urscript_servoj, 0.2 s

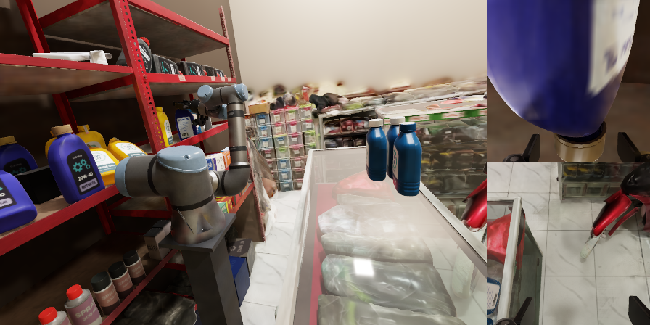R joints -72 -54 -113 -76 81 15, 381 -453 255, 47 -2 -88, 1 -100 2, 88. L joints 92 26 -99 22 21 49, 621 793 211, 20 94 27, -98 21 0, 75. Camera -464 40 178, 89 36 -27, 32 -93 -16
servoj([-1.2585, -0.9498, -1.9660, -1.3334, 1.4093, 0.2595]) # right
rq_move(0) # right
servoj([1.5991, 0.4548, -1.7354, 0.3912, 0.3645, 0.8519]) # left
rq_move(38) # left

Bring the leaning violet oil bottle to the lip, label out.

servoj([1.5832, 0.5684, -1.6896, -0.2633, 0.2615, 1.4635]) # left
rq_move(37) # left
